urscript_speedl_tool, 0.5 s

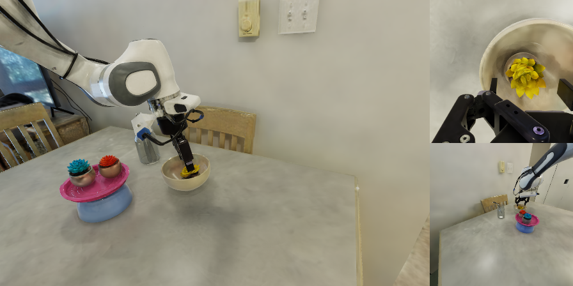R -110 343 548, 15 99 0, -39 6 92, 79. Camera 428, -3 45 89, 100 7 0

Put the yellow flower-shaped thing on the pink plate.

speedl(in_tool([0.000, 0.000, 0.070, 0.00, 0.00, 0.00]), a=5)
rq_move(25)
